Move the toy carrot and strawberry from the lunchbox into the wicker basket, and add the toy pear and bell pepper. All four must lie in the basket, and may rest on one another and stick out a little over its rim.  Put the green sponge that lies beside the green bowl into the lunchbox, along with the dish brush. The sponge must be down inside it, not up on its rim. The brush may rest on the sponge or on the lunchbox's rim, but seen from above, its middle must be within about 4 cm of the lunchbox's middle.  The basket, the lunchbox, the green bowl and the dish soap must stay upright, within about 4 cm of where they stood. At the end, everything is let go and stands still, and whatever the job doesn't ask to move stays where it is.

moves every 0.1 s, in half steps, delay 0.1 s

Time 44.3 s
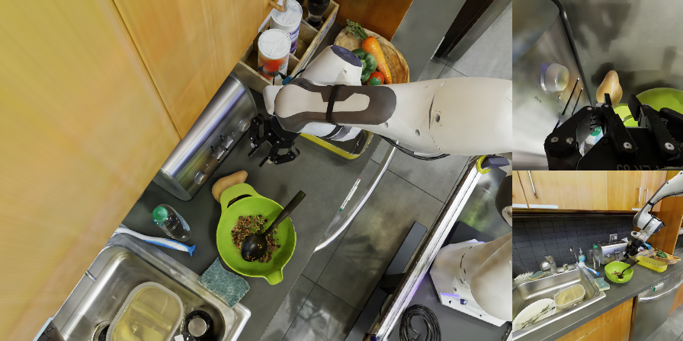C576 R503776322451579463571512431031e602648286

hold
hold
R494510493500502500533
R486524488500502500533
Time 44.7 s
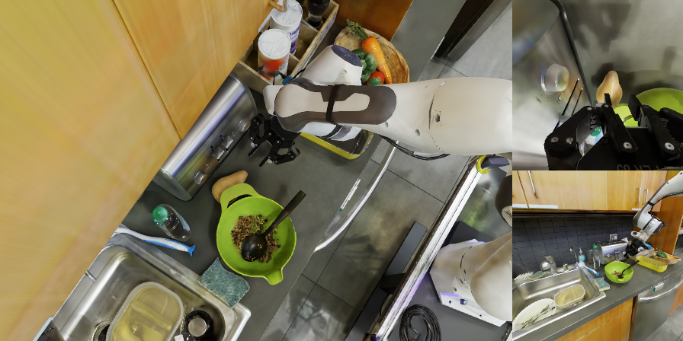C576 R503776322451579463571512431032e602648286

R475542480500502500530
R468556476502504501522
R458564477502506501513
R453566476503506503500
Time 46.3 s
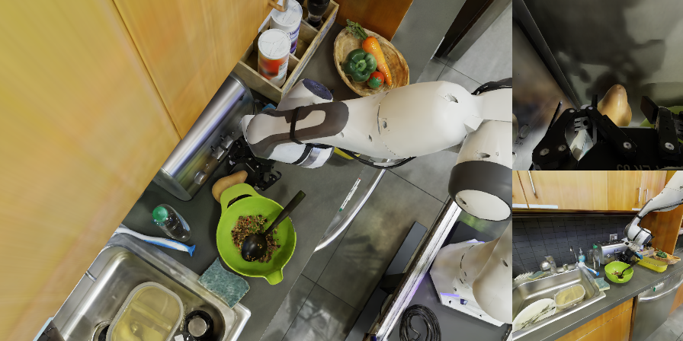C576 R492795312452579462571510430064e590658295

R496504501
hold
hold
hold
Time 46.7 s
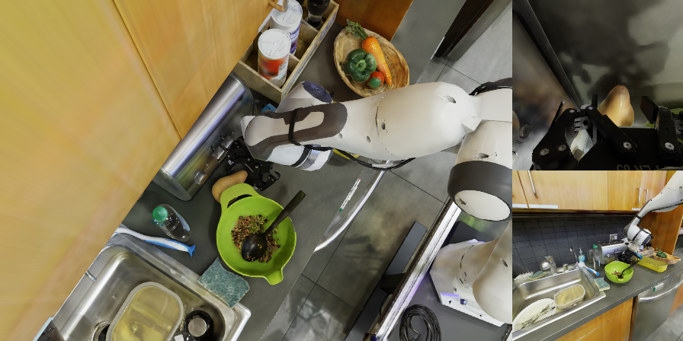C576 R491795312451579464570512430064e589659295

hold
hold
hold
hold
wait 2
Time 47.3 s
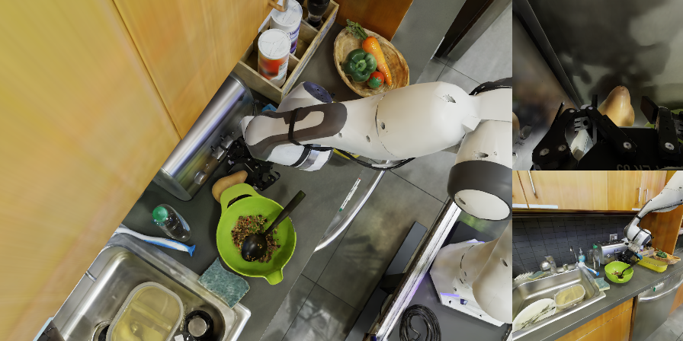C576 R491796313451579465570512430064e589659295

hold
hold
R502498499500500500460
R502498499500500500460
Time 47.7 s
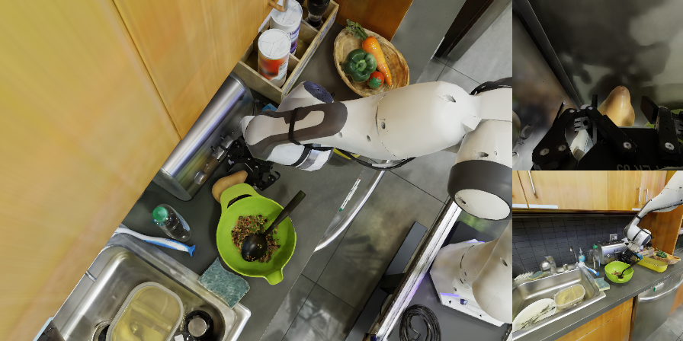C576 R491795313451579465570512430063e589659295

R502498499500500500460
R504498499500500500460
R504498499500500500460
R504500499500500500460
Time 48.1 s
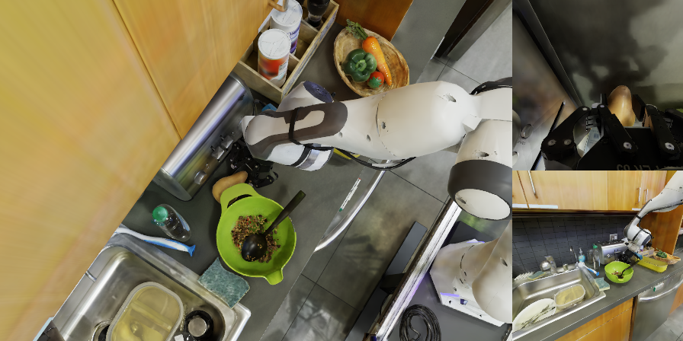C576 R491795313450579464570512430040e589659295

R516494510504502499460
R525490522507504496460
R542484535511508495490
R554476547517510493490
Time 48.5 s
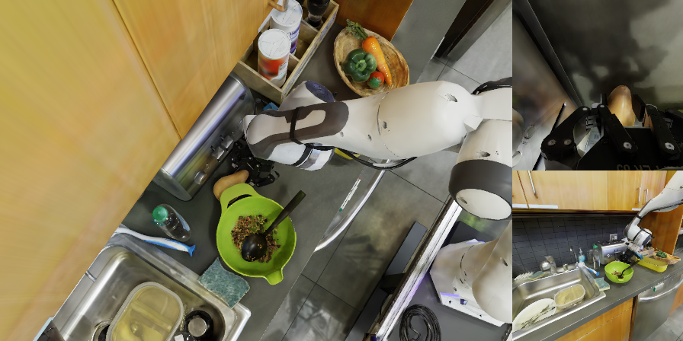C576 R492795314450580466569513429040e590658295

R559470551518510490490
R564464552518512490490
R567452551517516487490
R571444550514522483490
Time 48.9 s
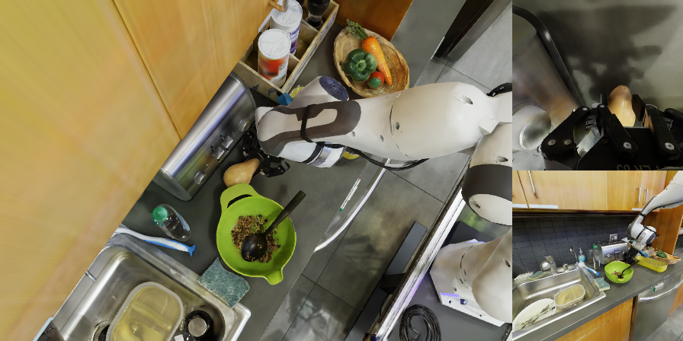C576 R501792323451584477565517426040e595654291

R582424551512532478490
R588408551511540474490
R601398551507548473490
R609392549501554477490
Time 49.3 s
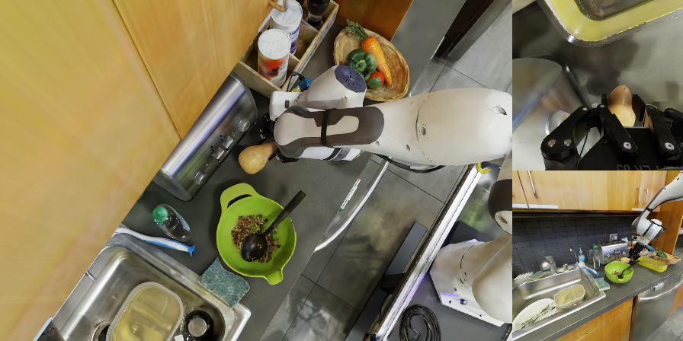C576 R511785331457589487556515418040e601648285

R629394553494562479490
R644398555486566481490
R661416563485554486490
R669430569489542491490
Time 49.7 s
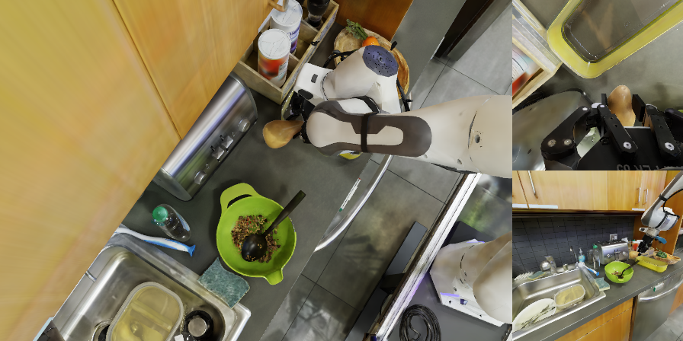C576 R528771342464593497531509405040e613642275

R672450574494522493490
R672466574497508497490
R667480576
R663488579499494498490
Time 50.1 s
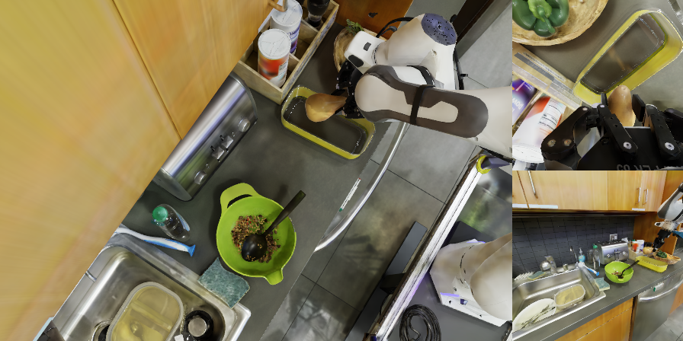C576 R553764354465594499518506402040e623639269

R658500582497502497490
R650508585494510495490
R627514583491520492490
R607522579489526491490
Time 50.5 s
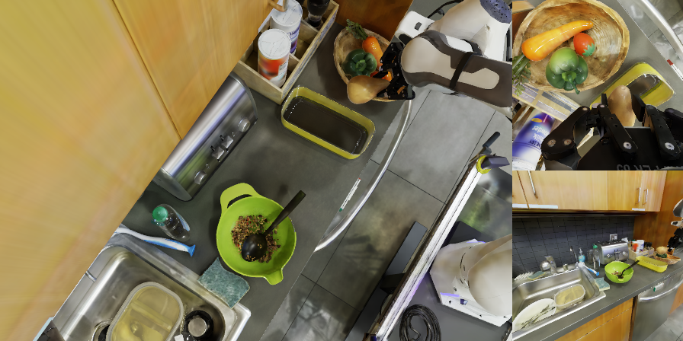C576 R581765367466594500512505401040e627639271

R574524566489524491490
R551522554491522490490
R528514538491514492490
R512504526494508493490
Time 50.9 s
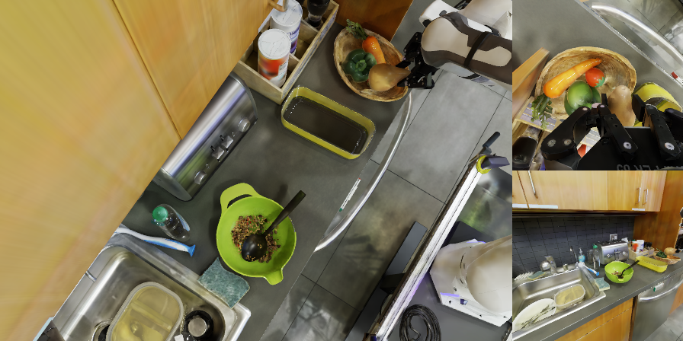C576 R590768373467595500503501400040e626640276

R506498519496504495490
R505494515496502495490
R505494515496502495490
R505494515496502495490
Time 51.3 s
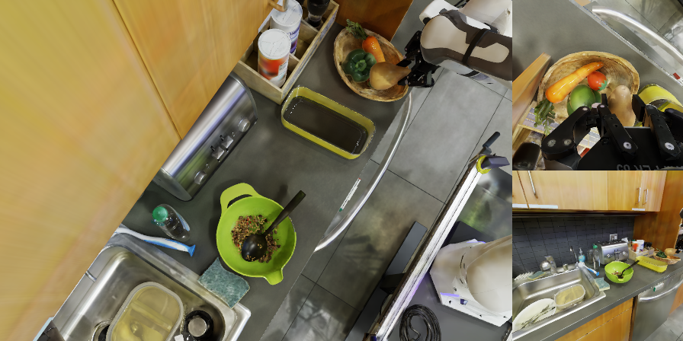C576 R591769374468595500501500400040e626640278

R504496513
R503498510
R501502504
hold
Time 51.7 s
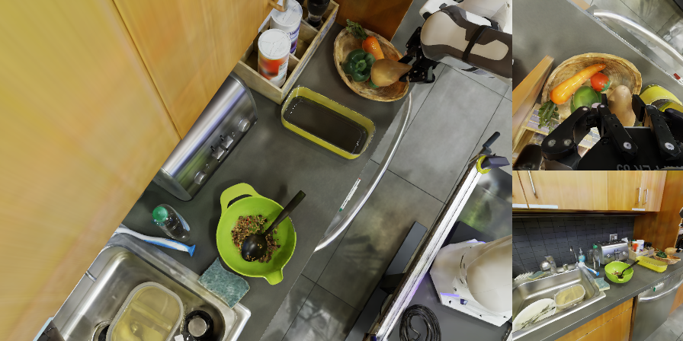C576 R592768376470595499500499400040e625641278

R497502497
R497500497
hold
hold
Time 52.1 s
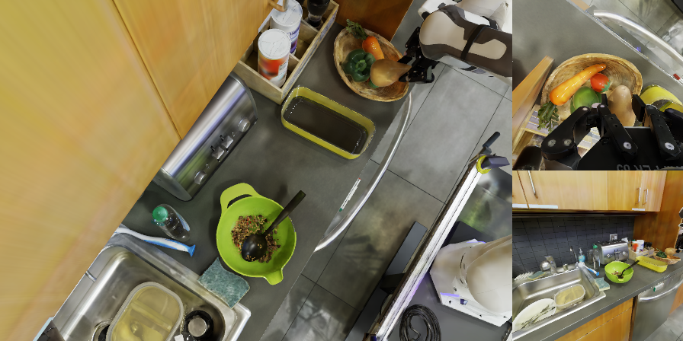C576 R591769376470595499500499400040e625641279

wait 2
R502512499
R502528499499498498490
R502544499
R500558500
R499558504
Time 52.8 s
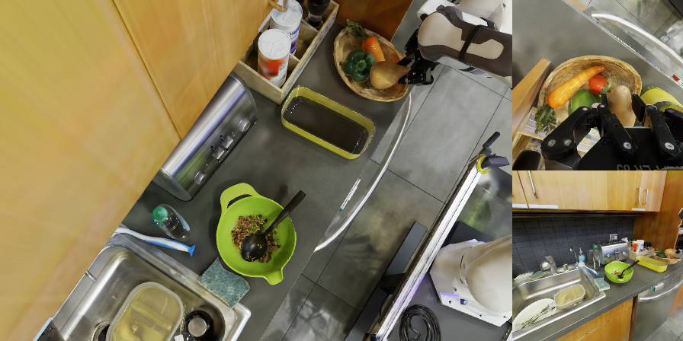C576 R592771375471596497500497400040e624641281

R498554507
R496538507
R496524507505498503490
R496512507507498502490
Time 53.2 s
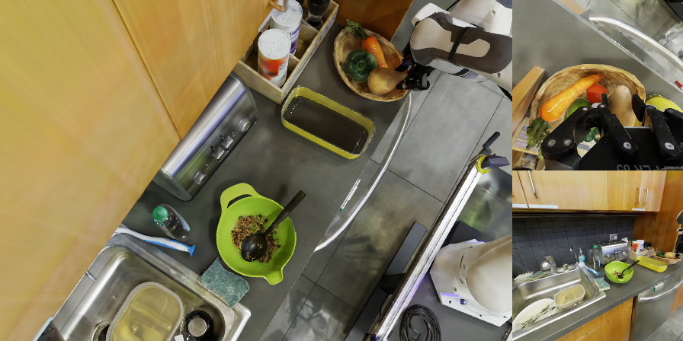C576 R592778375472596496501496400040e622643285

R494504508507498502490
R494504508505500503490
R493504506505500503490
R495504506
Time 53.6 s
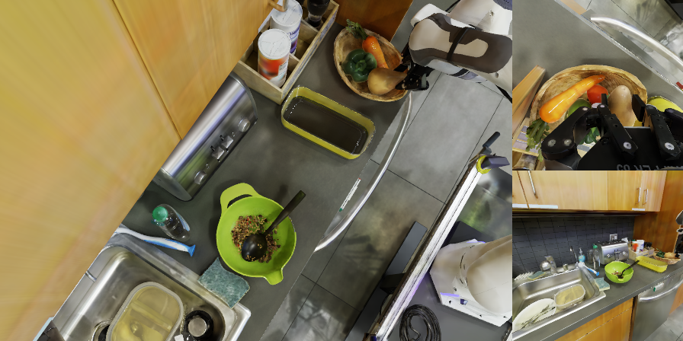C576 R592779375472596497501497400040e622643285

R497504503
R499504498
R501504498
R501502498
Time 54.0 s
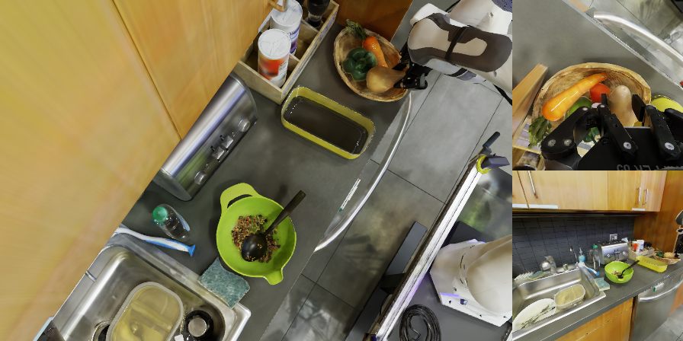C576 R591779376472596498501498400040e621643286

hold
hold
hold
hold
hold
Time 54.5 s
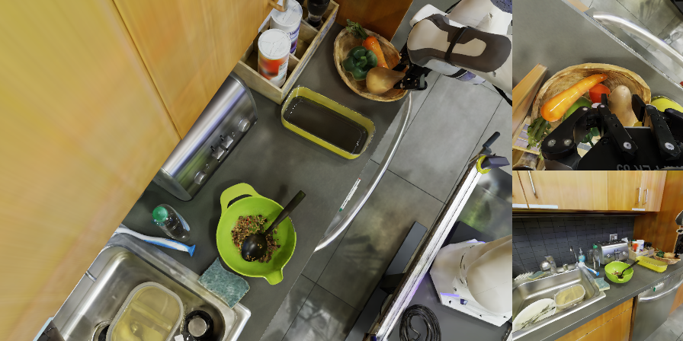C576 R591779376472596498501498400040e621643286

hold
hold
hold
R499498498500500500540
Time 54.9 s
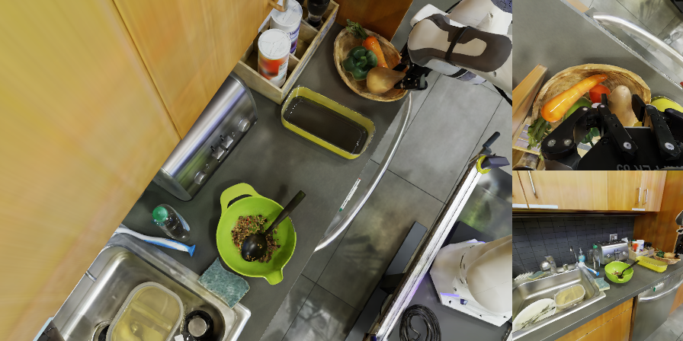C576 R592779376472596498501498400040e621643286

R499498498500500500540
R501498498500500500540
R501498498500500500540
R501496498500500500531
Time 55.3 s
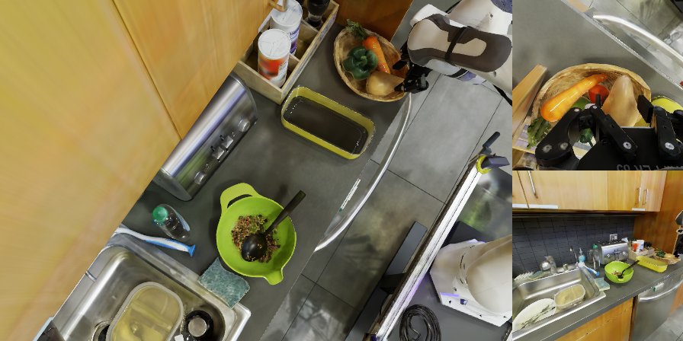C576 R592779376472596498501498400064e621643286

R501496498500500500522
R500480500500500500514
R502464499500500500506
R499432498
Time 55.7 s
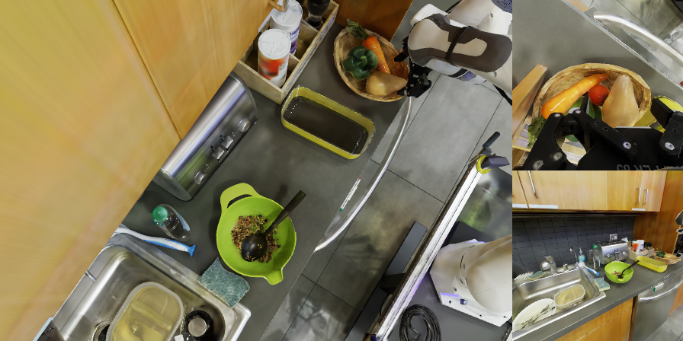C576 R591778376471596499501499400087e622643285

R500406492
R475396472496504495500
R453396455496508493500
R413418426495514485500
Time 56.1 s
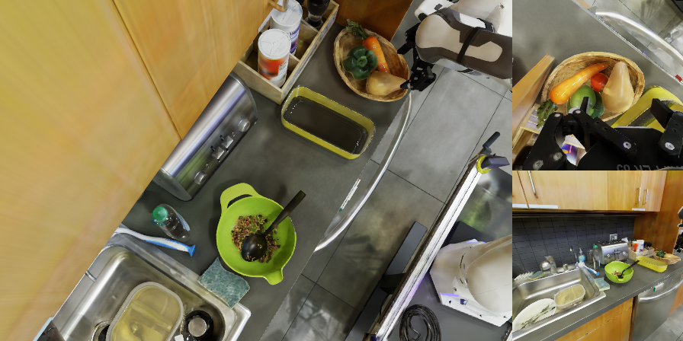C576 R589765376472596500500500400087e625640276

R382444399494518481500
R362462380495520476500
R357470376495520476500
R363472376497522476500
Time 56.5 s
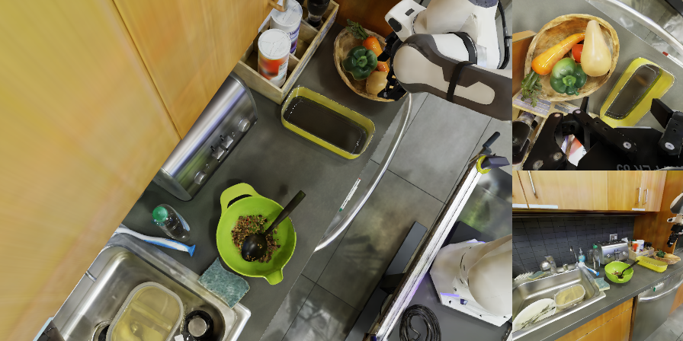C576 R568757361481598501492499400087e626638266

R370472380497524476500
R378474378495526476500
R380476377496528478500
R383478374496528480500
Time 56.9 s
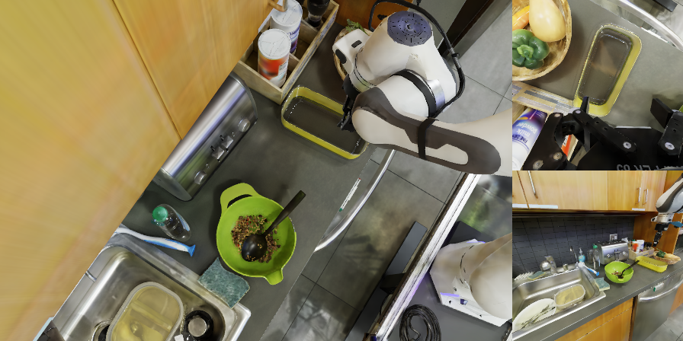C576 R549754343489599501483499401087e625638260

R383478372497530482500
R389482366498530486500
R392486361498532488500
R399492357497532490500
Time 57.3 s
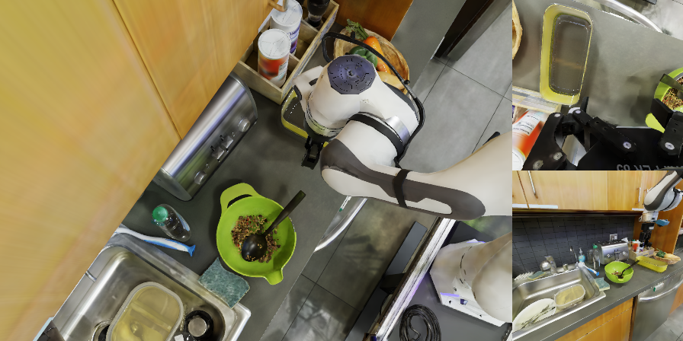C576 R529751319496600501468500405087e623638257

R402498352497532490500
R405500349498532492500
R404502347496532495500
R404504345496532495500
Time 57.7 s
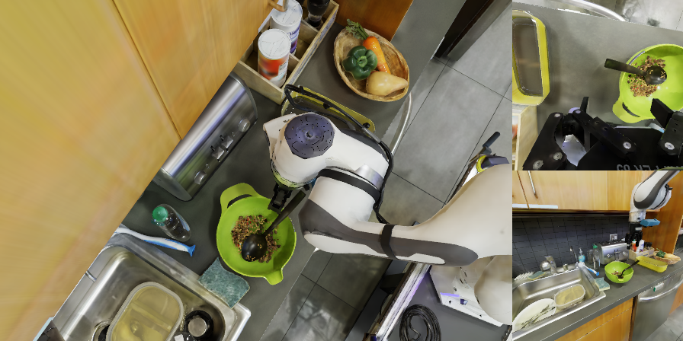C576 R517751298497600502456500410087e621639255

R402504346498532494500
R399506344499534496500
R397508343499534496500
R404524345506534505500
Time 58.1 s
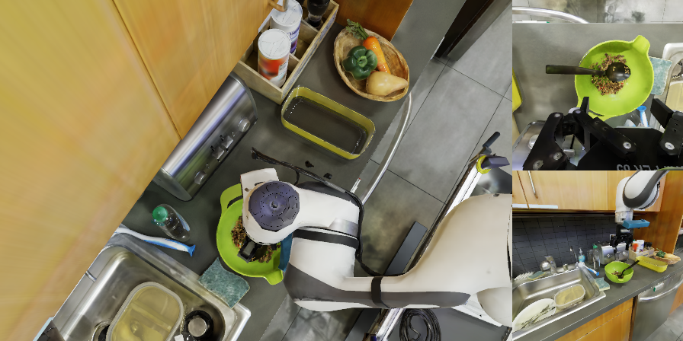C576 R505752273497600503443500418087e616639255

R411540349512534511500
R430560371520532519500
R448574388526528526500
R465584412534524530500
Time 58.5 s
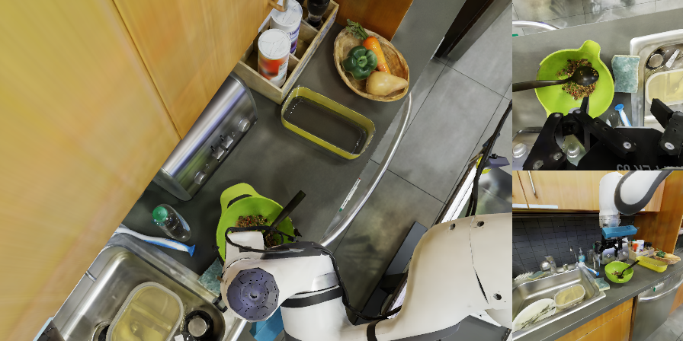C576 R495757251491599513432503427087e607641258

R481594429537522533500
R495600443540520536500
R503604453543518539500
R507598469541516538500
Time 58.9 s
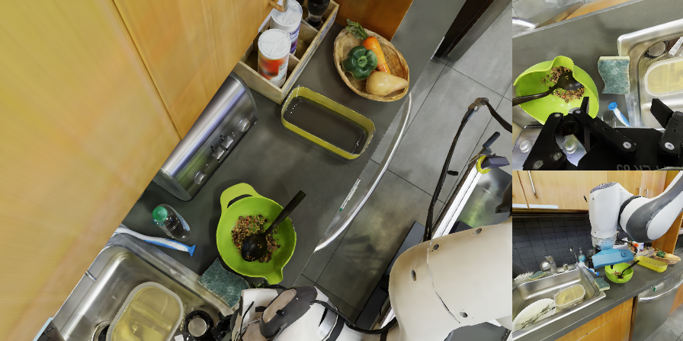C576 R494769240477591535425506434087e598644259

R508588479539516534500
R501564489529512527500
R493546496523510520500
R484524503512508513500
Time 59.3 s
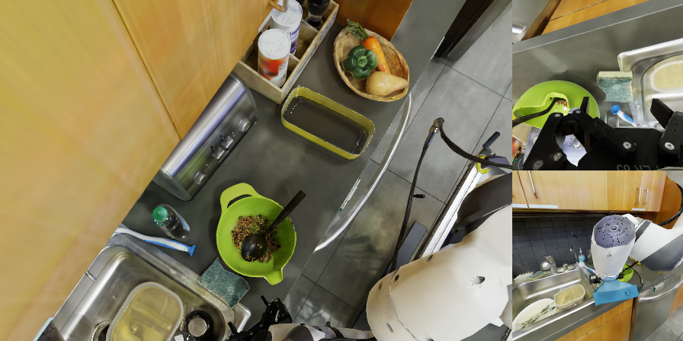C576 R498782236466578552421506439087e589649257

R477510507509506510500
R475502507504504507500
R475500506504504505500
R478502504504504505500
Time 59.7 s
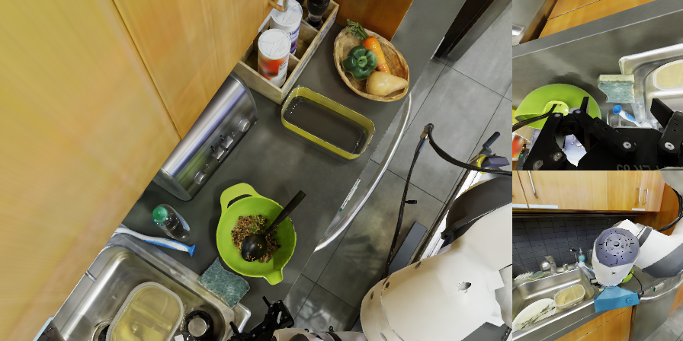C576 R498784236464576555420506440087e586651256

R480502502504504505500
R484504501
R489506499
R496506499
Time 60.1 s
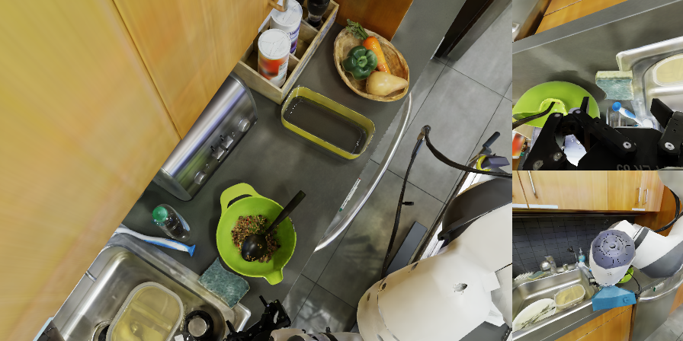C576 R496783236464574556419505442087e585651255

hold
hold
hold
hold
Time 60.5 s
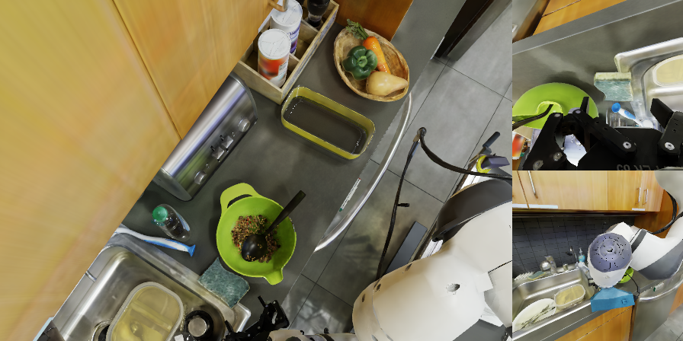C576 R496784236464574557419505442087e584652255

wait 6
R496508507502498501500
R490520516505498503500
R483536528507500504500
R481552533507500504500
R479560533
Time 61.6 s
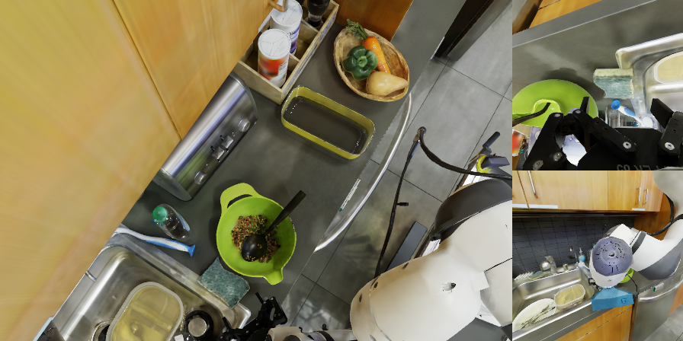C576 R494785239461571558419505441087e582653255

R476562530
R476552524
R476544518
R480536510
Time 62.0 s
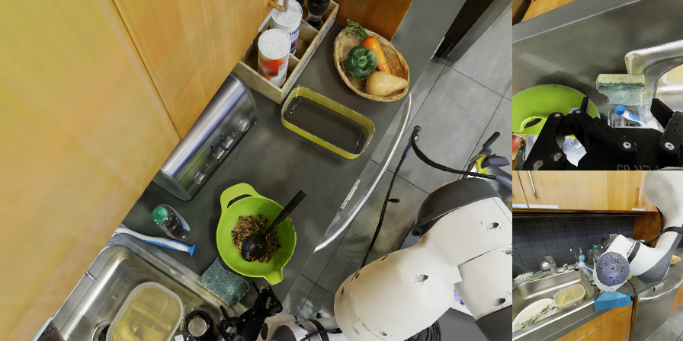C576 R491792245461570560419505441087e577657257

R482534510
R484534509
R484534509
R489530505
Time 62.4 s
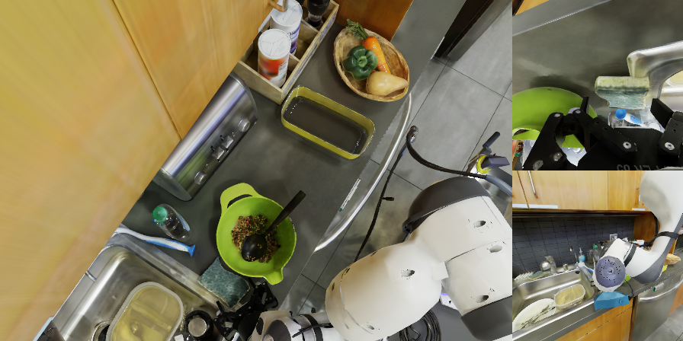C576 R489795247461569561419505441087e575659258

R492524500
R494520495
R494516493
R496516495
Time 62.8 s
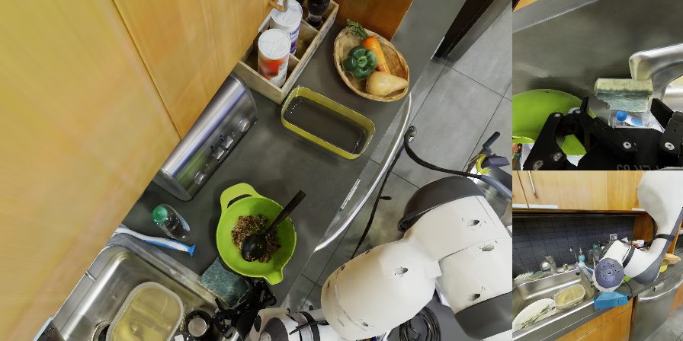C576 R489796248461569561419506442087e574660258

R496516495
R496516495
R497512497
R498508499
hold
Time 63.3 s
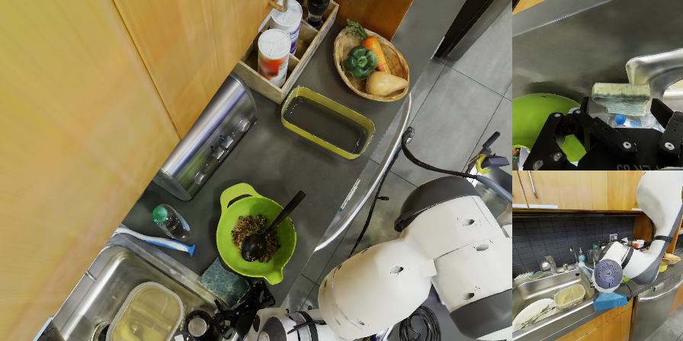C576 R488798247461570560419505441087e573661258

hold
hold
hold
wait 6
R502498499500500500460
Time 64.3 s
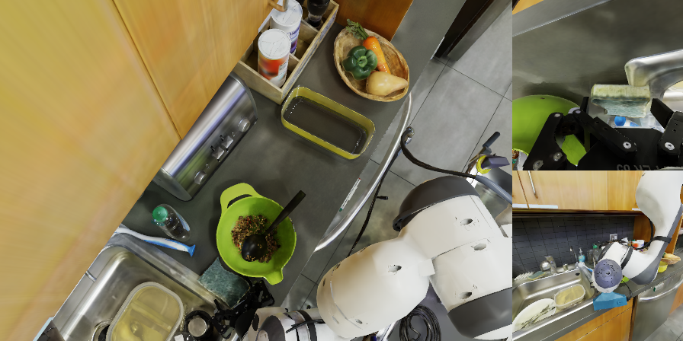C576 R488799248461570559419505442087e572662258

R502496499500500500460
R502496499500500500460
R502496499500500500460
R502496499500500500460
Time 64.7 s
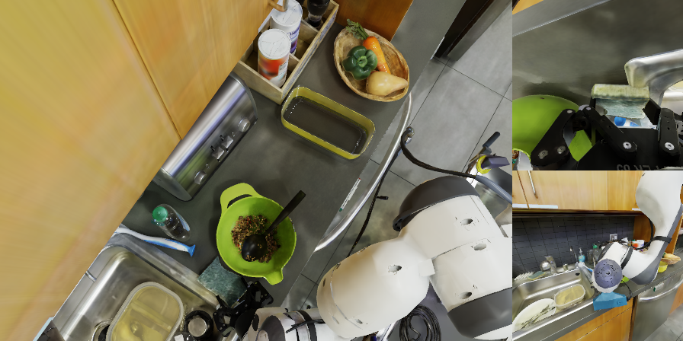C576 R488798247461570559419505441068e572662258

R502496499500500500460
R500484487500500500460
R501470477
R500450466497500497490
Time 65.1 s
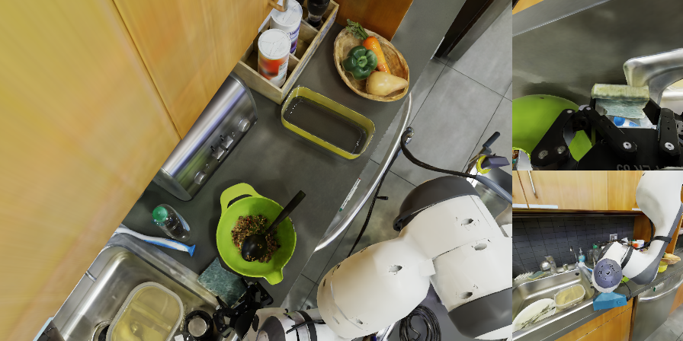C576 R488798247461571559419504441068e573661258

R501436460496500495490
R498412465487498485490
R496394472477496478490
R492378481466494470490
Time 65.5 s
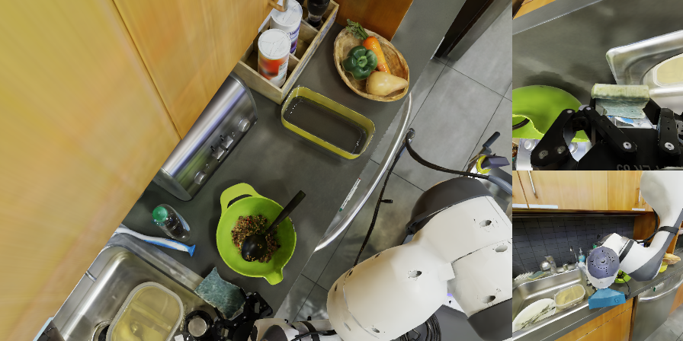C576 R487788239464576554420504440068e579656258

R489366491461492468490
R495364506459490466490
R502366514459488468490
R524378551462486470490
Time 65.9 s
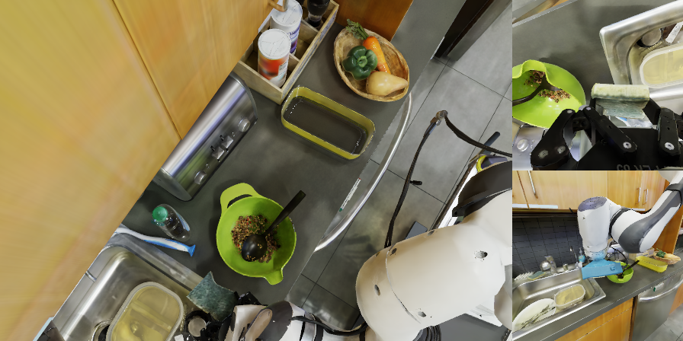C576 R485768239476591535422504437068e592647260

R543386581465484473490
R563400615468484478490
R582412634473484481490
R600432646483486484490
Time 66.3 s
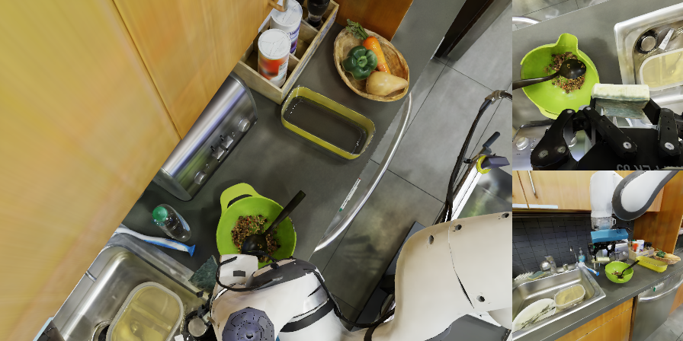C576 R489753251486597517426501433068e605642259

R615448647489486484490
R625468644494488487490
R629482639497490489490
R632492636499490490490
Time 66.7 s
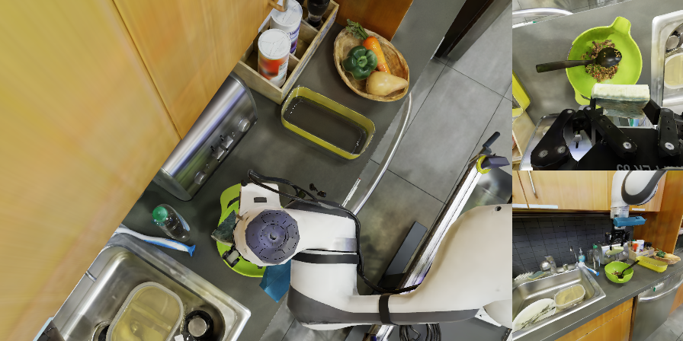C576 R502745276490599512430502429068e619639254

R632498634499492490490
R631500630497492490490
R626502629498492492490
R624502628498490492490
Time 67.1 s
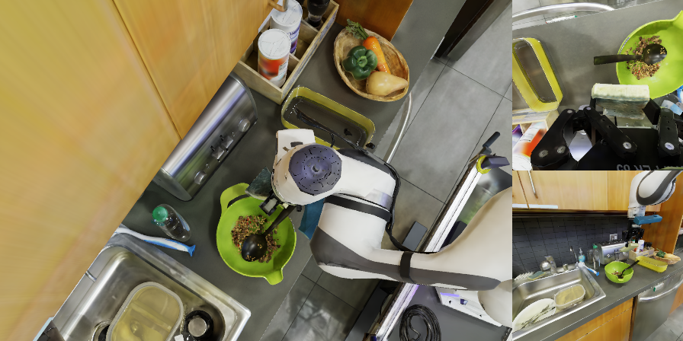C576 R519745300493599513432505427068e627638250

R620502629498490492490
R616516630498490494490
R615528633500490494490
R606556623501492496490
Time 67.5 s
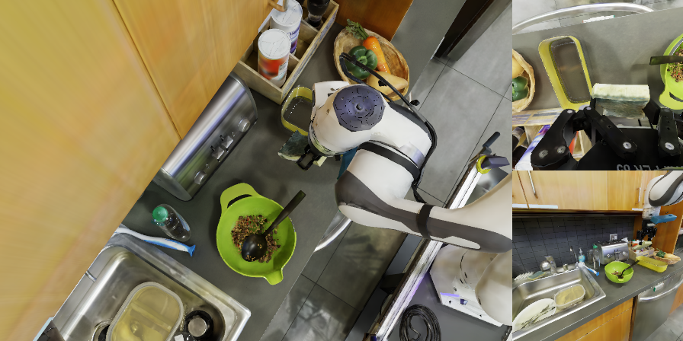C576 R539746325496599513434507425068e631638251

R597580615501492496490
R576596588499492496490
R558602568498492494490
R536586544496494495490
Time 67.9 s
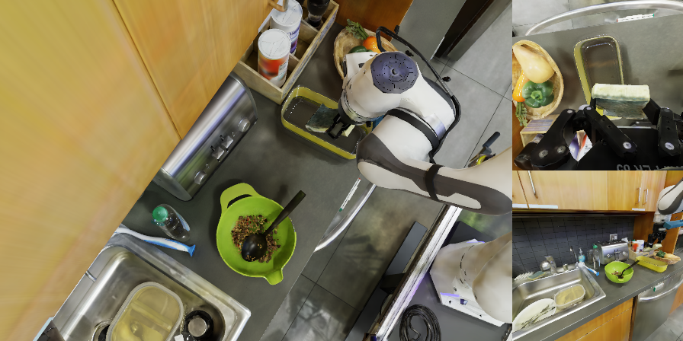C576 R552755340496599515435509424068e630638255

R519568530497494497490
R507540517
R503522510
R501510504
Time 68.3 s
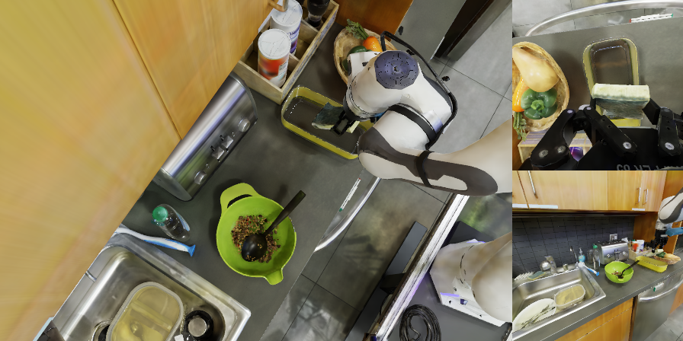C576 R556765344497599514436508424068e626638261

R501506502
R501506502
R501506502
R501506502
R500504500
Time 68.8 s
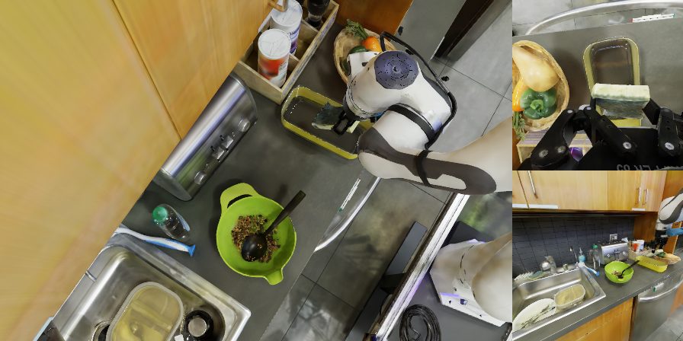C576 R556765345497599514437509423068e625638262

hold
hold
R496500501
R496498501
